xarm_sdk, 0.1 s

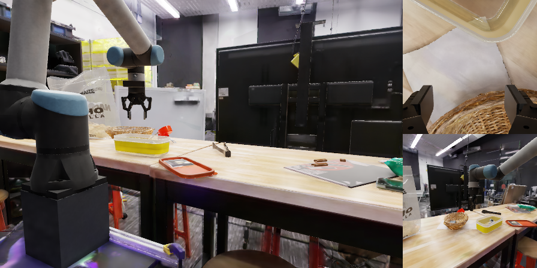R 491 190 150, 1 0 -100, -54 84 0, 57. Camera -383 -571 211, 89 44 -12, 44 -90 1
arm.set_servo_cartesian([491.2, 190.1, 149.8, -179.9, 0.3, -147.3])
arm.set_gripper_position(569)

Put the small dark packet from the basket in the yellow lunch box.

arm.set_servo_cartesian([539.1, 288.1, 141.6, -179.8, 0.2, -128.6])
arm.set_gripper_position(567)
